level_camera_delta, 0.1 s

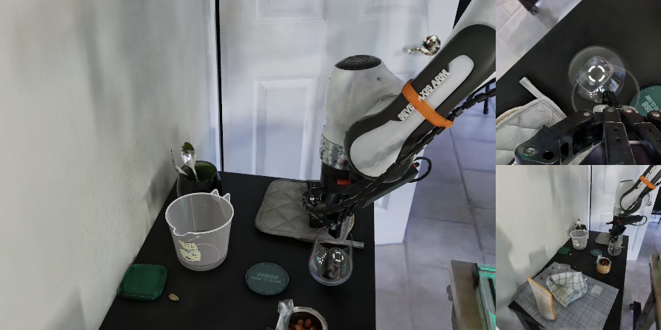R 165 659 737, 0 100 0, -80 0 -60, 0. Camera 785, 0 57 82, 100 0 0

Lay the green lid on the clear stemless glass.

R498496499500500500500
